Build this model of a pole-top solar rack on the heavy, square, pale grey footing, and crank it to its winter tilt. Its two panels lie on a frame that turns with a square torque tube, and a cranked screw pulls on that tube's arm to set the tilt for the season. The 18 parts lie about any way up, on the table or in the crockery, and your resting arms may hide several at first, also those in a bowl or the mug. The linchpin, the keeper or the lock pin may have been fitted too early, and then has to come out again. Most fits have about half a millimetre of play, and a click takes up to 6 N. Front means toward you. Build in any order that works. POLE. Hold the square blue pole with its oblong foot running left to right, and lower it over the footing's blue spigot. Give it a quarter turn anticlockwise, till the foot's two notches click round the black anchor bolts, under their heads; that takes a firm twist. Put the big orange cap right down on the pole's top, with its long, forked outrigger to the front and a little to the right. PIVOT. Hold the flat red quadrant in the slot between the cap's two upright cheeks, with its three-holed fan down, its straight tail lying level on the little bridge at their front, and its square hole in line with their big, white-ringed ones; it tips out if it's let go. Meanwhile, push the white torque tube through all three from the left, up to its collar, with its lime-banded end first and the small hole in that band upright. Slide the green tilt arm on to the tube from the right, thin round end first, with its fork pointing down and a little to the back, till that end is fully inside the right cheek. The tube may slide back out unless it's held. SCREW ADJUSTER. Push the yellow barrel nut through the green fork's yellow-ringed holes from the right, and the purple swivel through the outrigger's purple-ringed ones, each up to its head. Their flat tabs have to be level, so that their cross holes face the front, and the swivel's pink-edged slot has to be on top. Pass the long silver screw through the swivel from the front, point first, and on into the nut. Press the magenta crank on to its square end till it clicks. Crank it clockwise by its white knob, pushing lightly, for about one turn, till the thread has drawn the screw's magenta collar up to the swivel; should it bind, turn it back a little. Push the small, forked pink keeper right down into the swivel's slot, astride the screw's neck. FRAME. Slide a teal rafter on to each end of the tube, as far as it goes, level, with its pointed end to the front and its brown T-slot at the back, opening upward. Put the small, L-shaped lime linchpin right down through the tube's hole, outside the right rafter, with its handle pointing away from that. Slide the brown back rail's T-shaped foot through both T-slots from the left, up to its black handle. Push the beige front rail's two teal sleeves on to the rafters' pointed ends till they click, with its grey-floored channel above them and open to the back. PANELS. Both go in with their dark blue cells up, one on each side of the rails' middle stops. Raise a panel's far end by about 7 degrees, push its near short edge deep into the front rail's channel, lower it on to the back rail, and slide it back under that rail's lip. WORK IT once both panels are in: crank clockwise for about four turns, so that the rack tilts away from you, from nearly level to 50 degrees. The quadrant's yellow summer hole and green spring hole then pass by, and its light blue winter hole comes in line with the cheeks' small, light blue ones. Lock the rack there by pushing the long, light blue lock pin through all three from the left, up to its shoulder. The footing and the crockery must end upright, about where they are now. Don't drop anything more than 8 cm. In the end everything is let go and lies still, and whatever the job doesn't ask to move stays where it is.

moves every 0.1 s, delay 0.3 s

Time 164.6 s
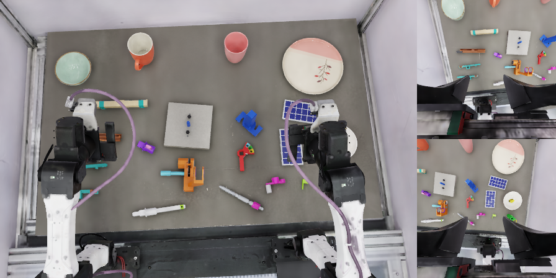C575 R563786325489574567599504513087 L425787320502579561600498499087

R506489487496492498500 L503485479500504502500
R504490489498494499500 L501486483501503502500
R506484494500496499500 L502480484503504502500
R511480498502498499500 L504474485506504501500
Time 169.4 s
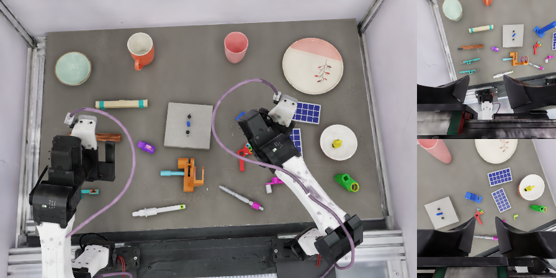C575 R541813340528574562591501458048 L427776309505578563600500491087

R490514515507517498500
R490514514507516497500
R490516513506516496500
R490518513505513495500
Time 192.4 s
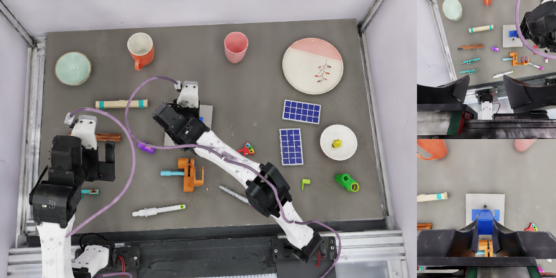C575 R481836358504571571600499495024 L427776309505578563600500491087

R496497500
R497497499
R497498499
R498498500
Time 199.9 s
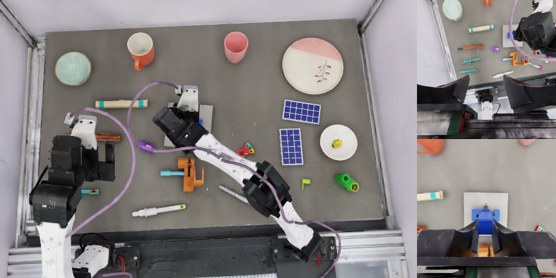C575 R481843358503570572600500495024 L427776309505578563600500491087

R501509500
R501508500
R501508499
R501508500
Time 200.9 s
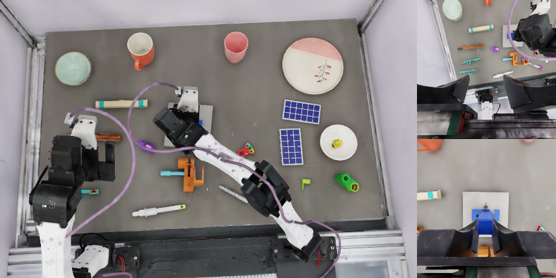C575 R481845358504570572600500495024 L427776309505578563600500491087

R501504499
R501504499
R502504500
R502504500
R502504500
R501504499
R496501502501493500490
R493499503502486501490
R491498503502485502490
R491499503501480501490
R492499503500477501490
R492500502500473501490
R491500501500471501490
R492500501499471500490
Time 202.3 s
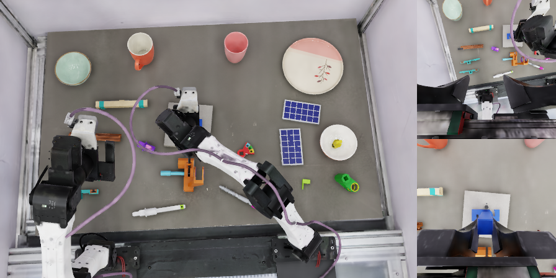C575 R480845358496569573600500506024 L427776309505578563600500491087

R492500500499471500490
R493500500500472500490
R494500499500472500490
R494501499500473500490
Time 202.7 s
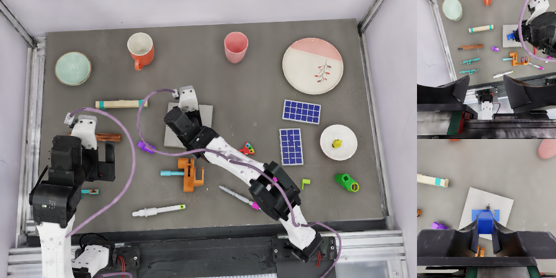C575 R480845358481569570596500526024 L427776309505578563600500491087

R494501499500474500490
R495501498500476500490
R495501498500477500490
R495501498500478500490
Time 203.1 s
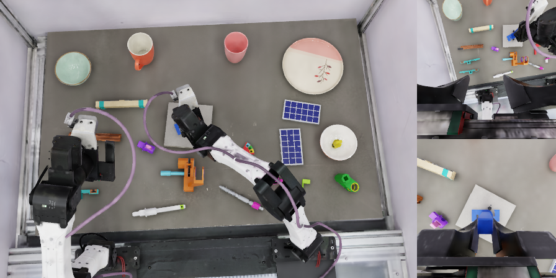C575 R480845358468570564590500544024 L427776309505578563600500491087

R495501498500477500490
R495501498501477500490
R495501497501477501490
R495501497501477501490
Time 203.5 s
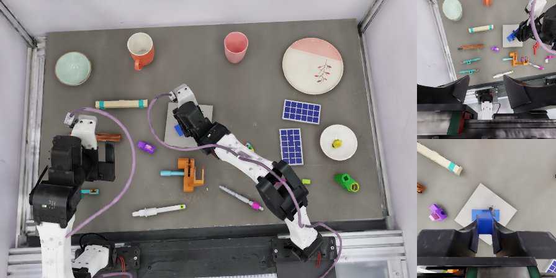C575 R479845358461570559584500555024 L427776309505578563600500491087

R496502497501478501490
R496502497501478501490
R496502497501479501490
R496502497501479501490
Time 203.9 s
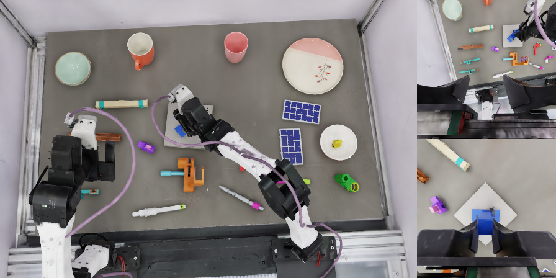C575 R479845358452571551573500569024 L427776309505578563600500491087

R496502496501479501490
R496502496500479500490
R496502496500480500490
R496502496500480500490
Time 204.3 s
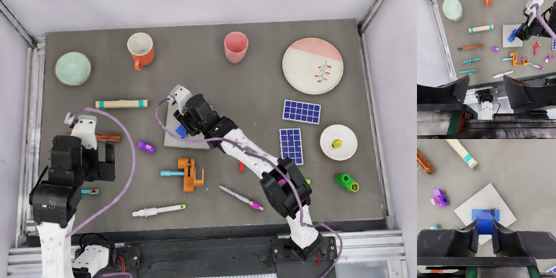C575 R479845357444570544562500579024 L427776309505578563600500491087

R496502496500480500490
R496502496500479500490
R496502495500478500490
R497502495500479500490
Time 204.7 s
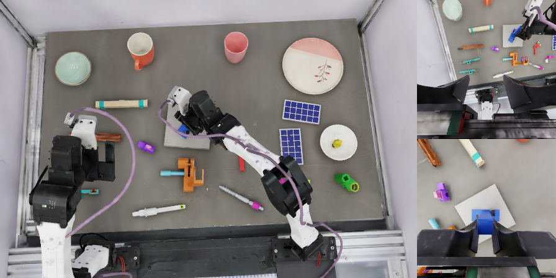C575 R479845357439570536551500586024 L427776309505578563600500491087

R497502495500479500490
R497502495500479500490
R497502495500479500490
R497503495500479500490
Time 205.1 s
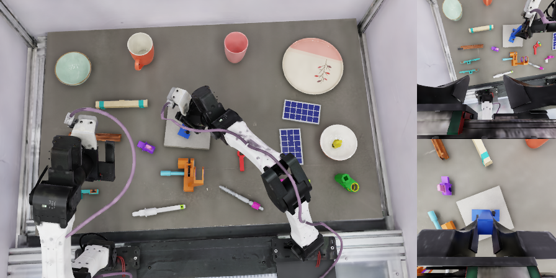C575 R478845357435571528539500592024 L427776309505578563600500491087

R498502494500479501490
R498502494500479501490
R498503494500480501490
R498503494499480501490
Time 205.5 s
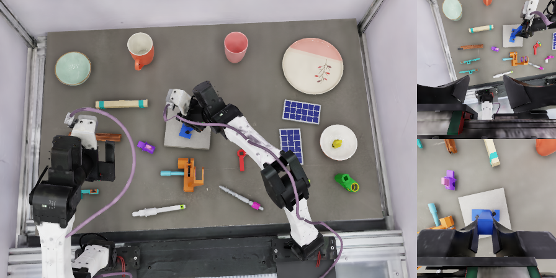C575 R478845357432571516524501597024 L427776309505578563600500491087

R498502494499480501490
R498502496500481501490
R497501498500483502490
R497501499500487502490
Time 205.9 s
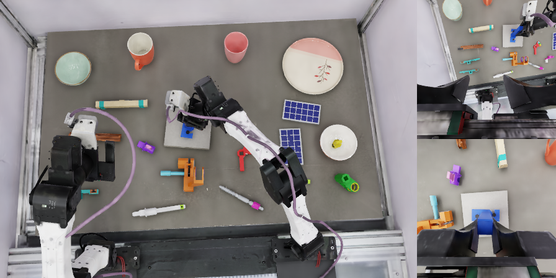C575 R478845356431572507512501599024 L427776309505578563600500491087

R497501499501490502490
R497501499502491503490
R497500499503492503490
R497501499503492503490
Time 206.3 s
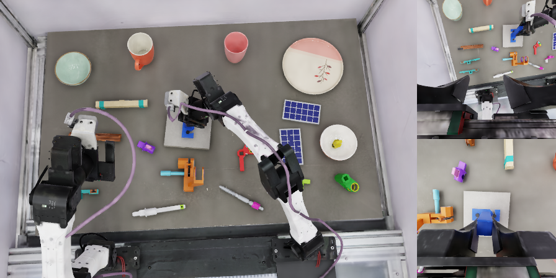C575 R478845356431572499502503600024 L427776309505578563600500491087

R497501499503493503490
R497501499503493503490
R497501499503493503490
R497501499503493503490
R497501499503493503490
R497501499503493502490
R497501499503493502490
R497501499503493502490
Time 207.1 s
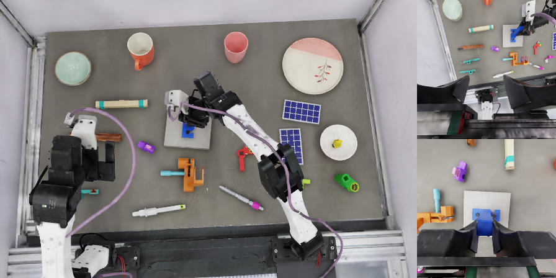C575 R478845356431572498501503600024 L427776309505578563600500491087

R498500500501497501490
R500499501500500500490
R500499501500500500520
R499499501500500500520
R499499500500500500519
R499491501
R498480502503500503500
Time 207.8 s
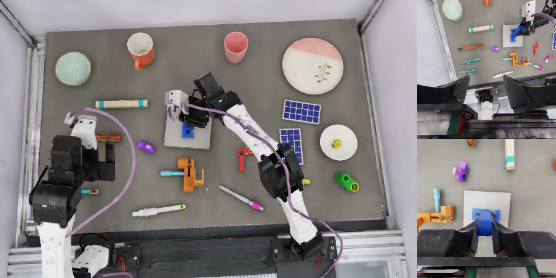C575 R478846356431572498501504600033 L427776309505578563600500491087

R498476503504500504500
R498476503503500503500
R502474502503501503500
R506471501502501502500
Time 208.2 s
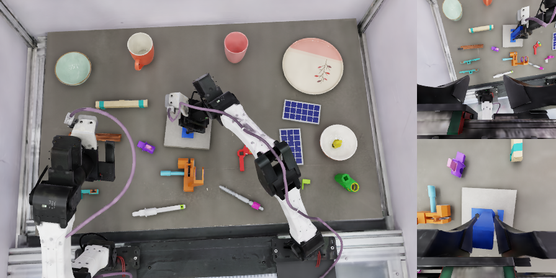C575 R479851355433574495501507600043 L427776309505578563600500491087

R509469501502500503500
R511473500
R510477501502499502500
R509479500
R505482498
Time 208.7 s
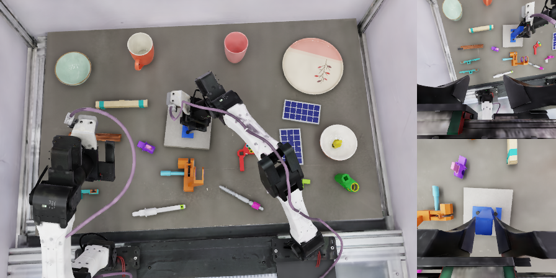C575 R480846356432573497501505600043 L427776309505578563600500491087

R502484498
R499486498501499503500
R498486498501499503500
R497486499501499503500
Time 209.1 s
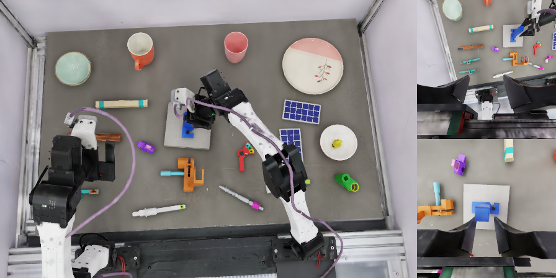C575 R484843357432574498502504600043 L427776309505578563600500491087

R497487499501499503500
R497489499
R498492499
R498495500
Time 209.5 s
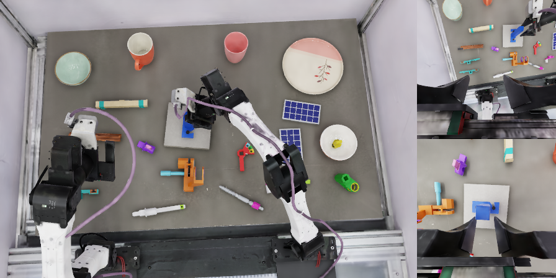C575 R484842357432573498501504600043 L427776309505578563600500491087

R499498500
hold
hold
hold
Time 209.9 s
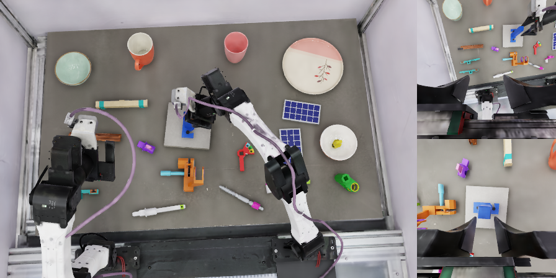C575 R483840356431572498501504600043 L427776309505578563600500491087

R505493501501502501500 L507505509500509501500
R509486501501504503500 L514510519501517502500
R514483499502506503500 L519517525500522503500
R516484497502508504500 L521523528499523503500
R514488496501508504500 L521524526499523503490
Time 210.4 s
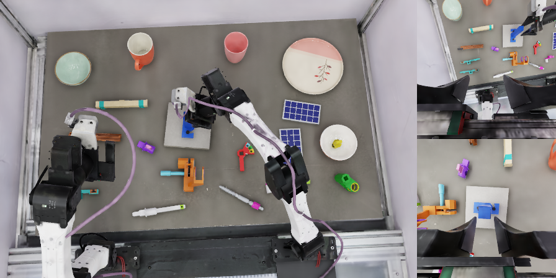C575 R484839356430571498501503600043 L428776309507578563599501488087

R512494496500509503500 L521523524500523502490
R511497495500509503500 L521523523501523501483
R513500494500510503500 L522524522501524501490
R514498494500511503500 L523526521501524500484
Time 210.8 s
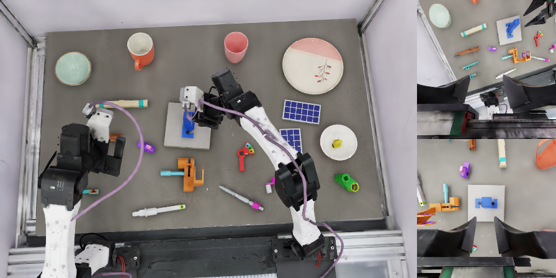C575 R489831355427569505506500600043 L432784316516581557595503469077

R515495496501512503500 L523526520501524500490
R516493497501513503500 L523527519501524500483
R518495497501513502500 L524526518502524499489
R520496496501514502500 L524528516502524499483
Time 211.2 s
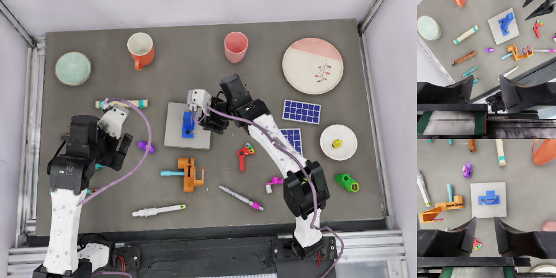C575 R494828351426566509513501599043 L437792321525582551587503452059

R521496496501514502500 L524528515502524498490
R522497495501515502500 L525528513502524498493
R522496495501515502500 L525529512502524497500
R522497495501515502500 L526530510502524496500
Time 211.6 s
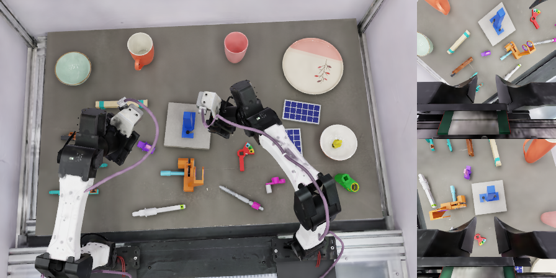C575 R499823347424563517522500598043 L441801325534583544577503436040

R522497495501515502500 L526530508502524496500
R522498496501515502500 L526530507503524495500
R522499496500516502500 L526530506503524495500
R522499496500516502500 L526531503504524494500
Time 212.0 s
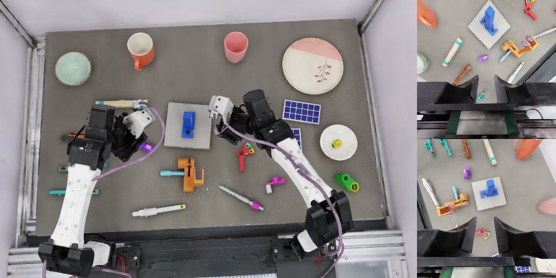C575 R506818343424560526531499595043 L446810328542583537563502422040

R523499496500516502500 L526531502504524494500
R523499496500515502500 L526531500504524493500
R523499496500515502500 L527530499504524493500
R523500496499515502500 L526530497504524492500
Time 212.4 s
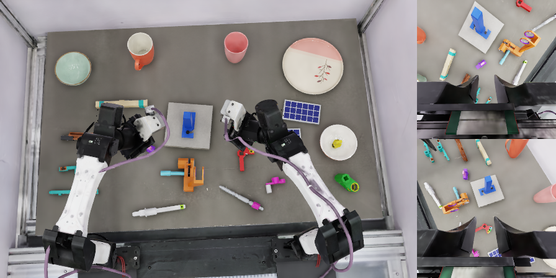C575 R512814339425557535541499591043 L451819330550582529547502412040

R523502496499515502500 L526530495504524491500
R524502495498515502500 L526530493504523491500
R524504494498515502500 L526530491504523490500
R524504492497514502500 L527529490504522490500
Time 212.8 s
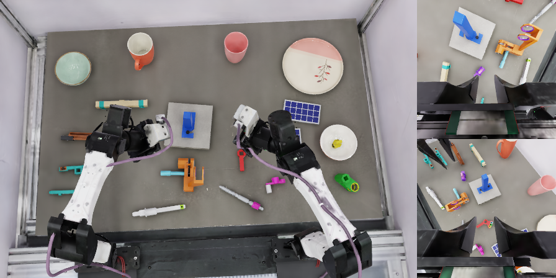C575 R519808336427553544550498586043 L456829330558579520529503404040

R524506490496512501500 L526529490504521489500
R522509491495509500500 L526527491503516490500
R519512492494507499500 L524524491502512491500
R515516493492505498500 L522520492501509493500
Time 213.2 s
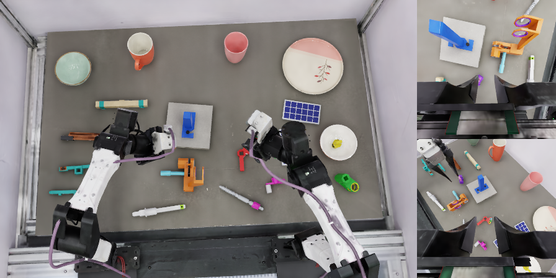C575 R526803332429548552558497581043 L461838328565576511512505401040

R510519494492503498500 L519514493501507494500
R509516497493503499500 L515511492499505495500
R508513500495503499500 L512510490497504496500
R508510502497503499500 L511510488495504496500
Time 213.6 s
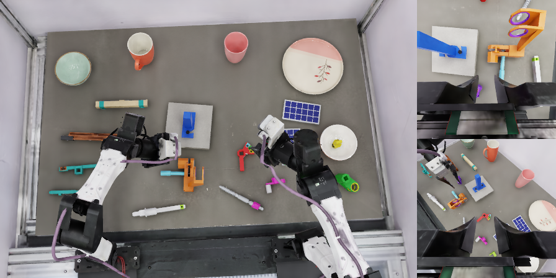C575 R531800329432547556562497578043 L466845327568573508505506400040

R507508503497503499500 L510511486494503497500
R507507504498503499500 L510511485493503497500
R507506505498503499500 L509511484493503497500
R506505505 L508509485493502497500
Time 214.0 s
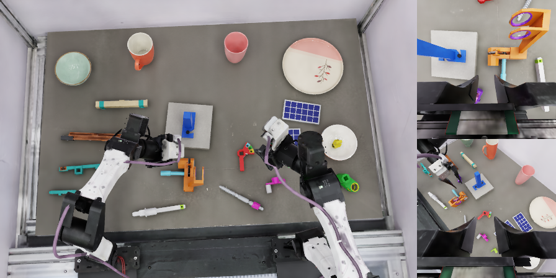C575 R533800328432548556564499577043 L468847328568573507502508400040

R504506506 L507508486494502497500
R502506506 L506506487494501497500
R501506507 L506505489495501497500
R500505507 L505504489495501497500
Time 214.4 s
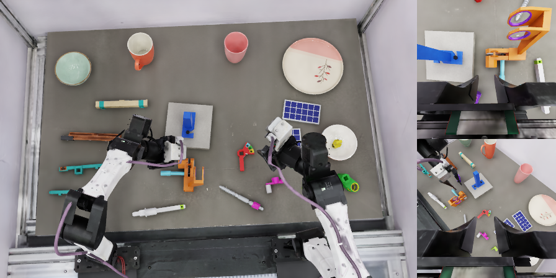C575 R535800327433548557565500576043 L469849326568573505501506400040

R500505508 L505504489495502497500
R500505508 L504503490495502497500
R500505508 L503502493496501498500
R500503507 L502501494
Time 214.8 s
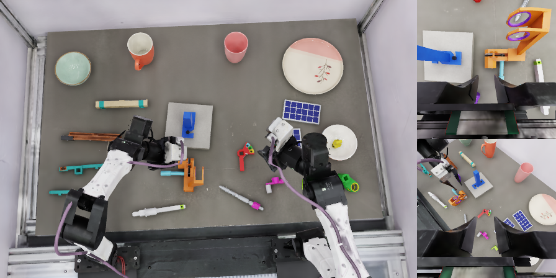C575 R535800327433548557565500576043 L470849325569573504501505400040

R501500506 L500500496
R501498505 L500500497
R501497504 L499500498
R501497503
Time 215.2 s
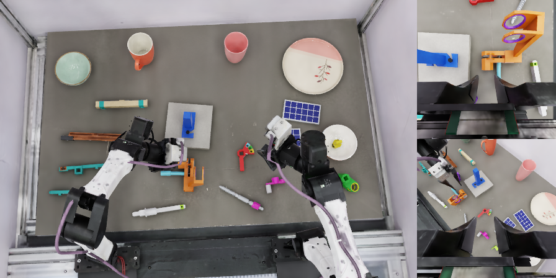C575 R535802328434550555565501576043 L471850324570571502500502400040

R500498502
hold
hold
hold
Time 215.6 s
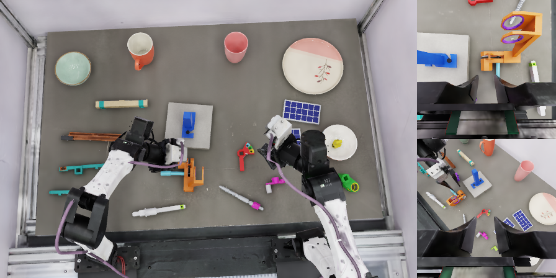C575 R535801329434550557565500576043 L471850323570571501500501400040

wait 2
L501502501
L504504501502500501500
L505506501
L505505502
L502503506504500501500
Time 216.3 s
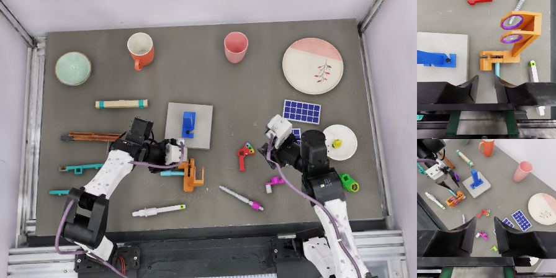C575 R536801329435549557566500575043 L471850323570571500500500400040

L500501508504499501500
L499501508504499501500
L499502508504499501500
L499502507504499501500
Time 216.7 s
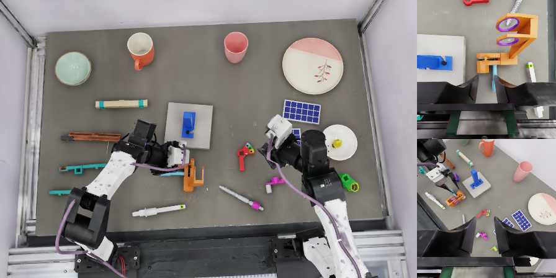C575 R536801329435549557566500575043 L472851321570571499499500400040

L499501507503499501500
L499501505
L499500504
L500500503
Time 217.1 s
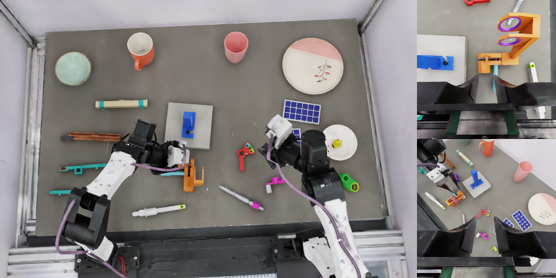C575 R536801329435549557566500575043 L472851322570571501500502400040

hold
hold
hold
L502501501
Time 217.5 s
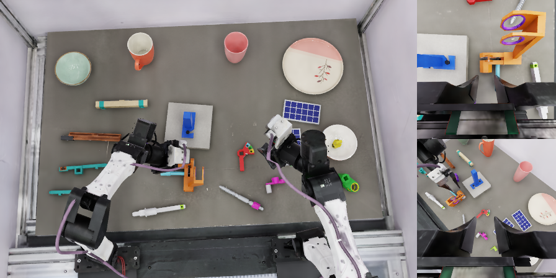C575 R536801329435549557566500575043 L472852323570572502500503400040

L504503502
L506504502
L507504502
L508503502
L507503502
L507504502
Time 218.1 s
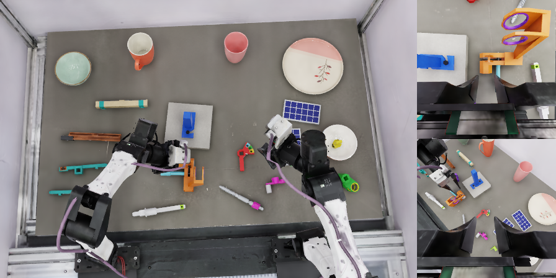C575 R536801329435549557566500575043 L473853323569572502500502400040

L507505501
L507506501
L507506500
L506507499
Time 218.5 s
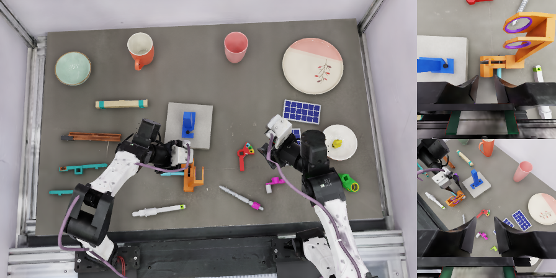C575 R536801329435549557566500575043 L475854324570572502500502400040

L505507497
L503506497
L501505497
L500504498
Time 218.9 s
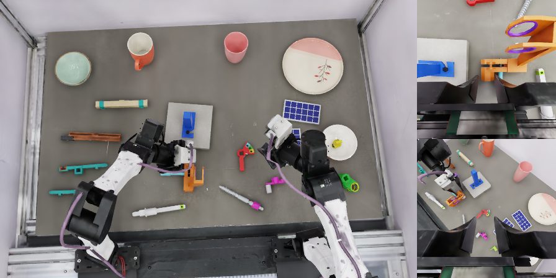C575 R536801329435549557566500575043 L477856324570572502500503400040

L500503497
L500503497
L500503497
L500501498
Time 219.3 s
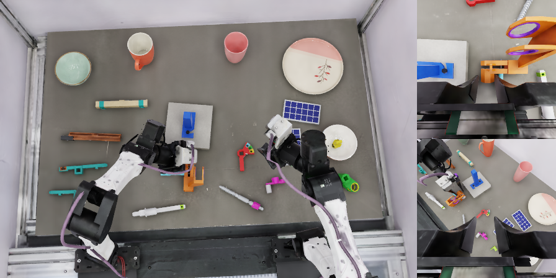C575 R536801329435549557566500575043 L477856324570572503500503400040

hold
hold
hold
L500500500500500500460
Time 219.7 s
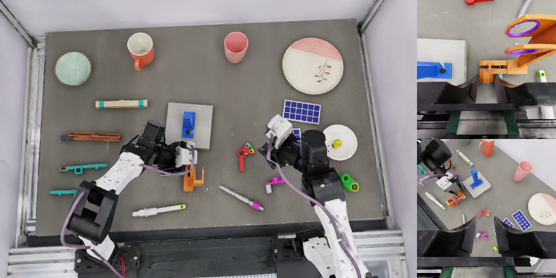C575 R536801329435549557566500575043 L477857324570572502500503400040

L500500500500500500460
L500500500500500500469
L500500500500500500469
L500500500500500500469
hold
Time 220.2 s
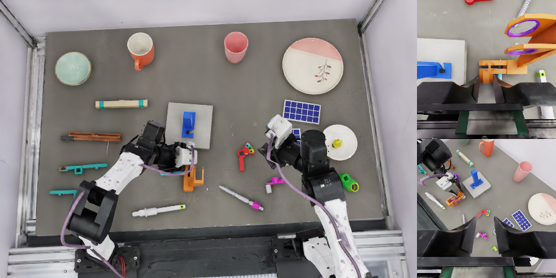C575 R536801329435549557566500575043 L477857323570572502500503400032

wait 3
L497486496499500502490
L494473492497500504490
L495457500504500503490
L499441512513500500490
L504435523523501497490
L506438529528502495490
L506447527528502496490
L505453527528502496490
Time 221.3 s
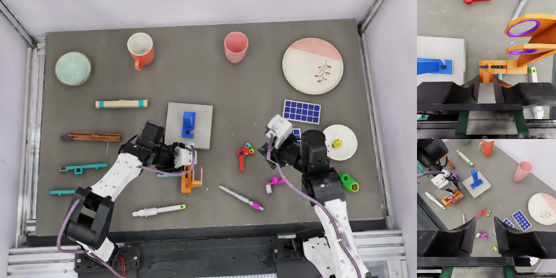C575 R536801329435549557566500575043 L476848323567574506501507400032

L505456526528502496490
L504457523528502496490
L503458522528502497490
L503458522529502497490
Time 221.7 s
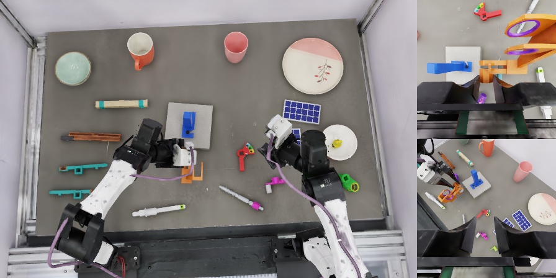C575 R536801329435549557566500575043 L476838329568571520500527404032

L503457523530502496490
L503456523530502496490
L503455523530502496490
L504452524531502496490
